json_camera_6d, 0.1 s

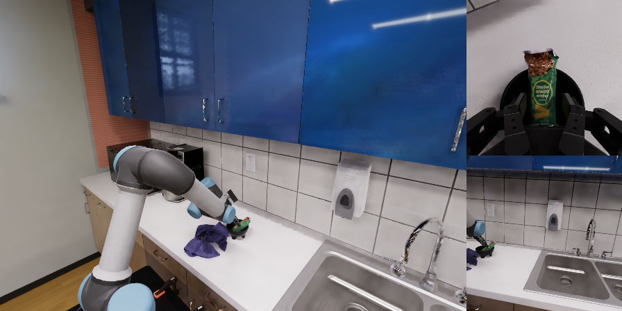R 21 355 1197, 54 76 37, 28 25 -92, 47. Camera 751, 0 -96 -27
{"arm": {"position": [0.021, 0.355, 1.197], "rotation": [0.795, -0.602, 0.077, 0.283, 0.255, -0.925], "gripper": 0.047}}

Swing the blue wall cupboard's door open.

{"arm": {"position": [0.014, 0.331, 1.191], "rotation": [0.792, -0.607, 0.072, 0.284, 0.260, -0.923], "gripper": 0.047}}
